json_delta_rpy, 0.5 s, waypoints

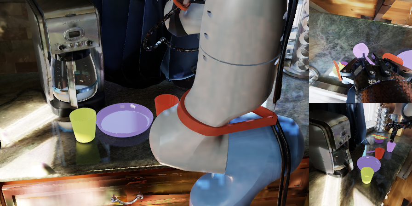R 453 -107 134, 3 -12 -99, -17 98 -13, 32. Camera -485 170 639, 86 -9 -50, -10 -100 0

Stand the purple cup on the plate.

{"arm": {"position": {"x": -2.8, "y": 0.4, "z": -47.5}, "rotation": {"roll": 0.0, "pitch": 0.1, "yaw": -0.1}, "grip": 0.39}}
